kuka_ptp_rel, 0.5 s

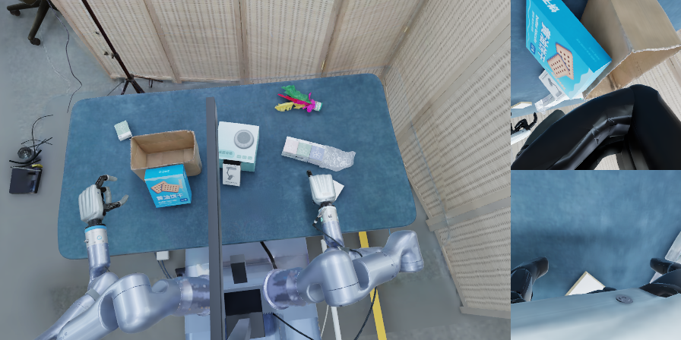R joints 9 -90 9 -103 -69 76 -47, 338 -274 75, 21 16 -96, 97 11 23, 93, tips 0 83 127, -7 164 130, -18 82 83, -34 84 72, -50 83 64. L joints 26 -76 -48 -117 -96 -50 186, 337 379 235, 55 -64 -53, 83 46 31, 55, tips 0 91 121, 17 140 142, 23 81 92, 35 84 69, 52 85 62. Camera 0 -44 1230, 35 -2 -94, -8 -100 -1

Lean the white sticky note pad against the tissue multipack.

R: PTP_REL {A1 -3.97, A2 4.15, A3 5.69, A4 -0.17, A5 10.49, A6 -3.26, A7 13.70}
R: GRIP(99.0)
L: GRIP(61.9)
